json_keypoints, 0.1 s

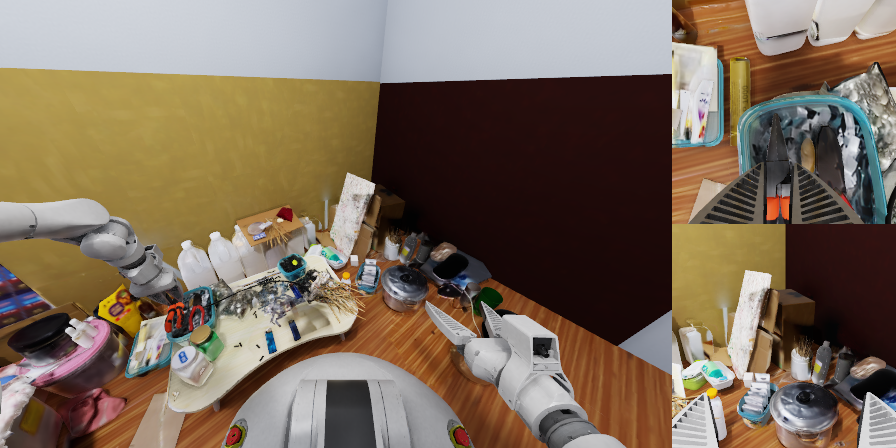R 336 -262 271, 94 -1 -34, -1 -100 1, 119. L 477 582 98, 20 10 -98, 43 -90 0, 21. Base. Camera 36 24 706, 84 0 -55, 0 -100 0
{"right": {"points": [223.4, -261.2, 312.1, 336.6, -192.7, 270.3, 335.6, -331.8, 271.2]}, "left": {"points": [453.7, 570.9, 214.8, 486.1, 564.1, 97.7, 468.7, 600.6, 97.7]}, "base": [0.0, 0.0, 0.000]}

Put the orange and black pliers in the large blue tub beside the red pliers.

{"right": {"points": [223.4, -261.2, 312.2, 336.5, -192.7, 270.5, 335.5, -331.8, 271.3]}, "left": {"points": [454.3, 571.4, 215.3, 484.3, 570.1, 98.3, 472.1, 595.7, 98.3]}}
